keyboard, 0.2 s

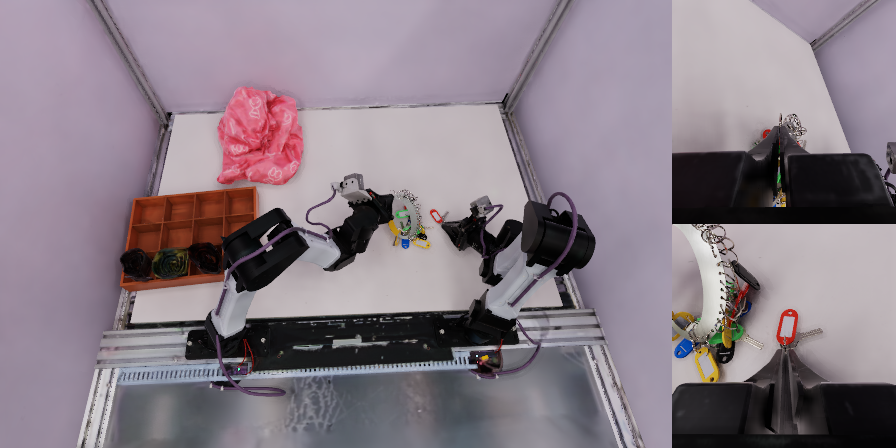R 310 929 485, -57 24 79, 82 12 56, 9. L 136 840 523, 38 12 92, 69 -70 -20, 2. Camera 947, 0 89 47, 100 0 0

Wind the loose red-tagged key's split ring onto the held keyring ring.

R> d1 r2 w1 x1 L> x2
